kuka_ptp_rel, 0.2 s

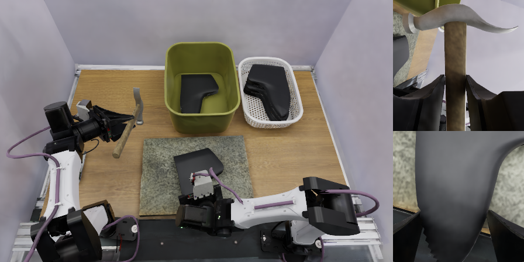R joints 89 92 49 -27 39 60, 84 5 46, 62 27 -73, 38 -93 -2, 85. L joints 23 57 42 -19 64 -72, 269 240 258, 69 -68 -26, 34 -1 94, 28. Camera -169 18 940, 52 2 -85, 7 -100 2

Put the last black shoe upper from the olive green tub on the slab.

R: PTP_REL {A1 6.04, A2 -0.44, A3 0.46, A4 -5.01, A5 4.92, A6 0.81}
R: GRIP(86.2)
L: GRIP(0.0)
